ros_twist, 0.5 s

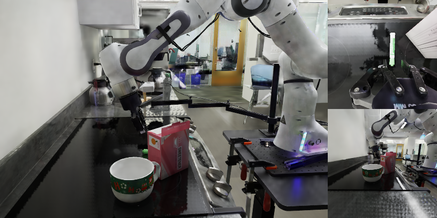R 592 -8 79, -37 6 -93, 5 100 4, 44. Camera 581 823 424, -7 -96 -29, -100 7 0

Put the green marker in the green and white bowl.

twist: {linear: {x: 0.012, y: 0.024, z: -0.004}, angular: {x: -0.01, y: 0.05, z: 0.00}}
gripper: {position: 0.044}
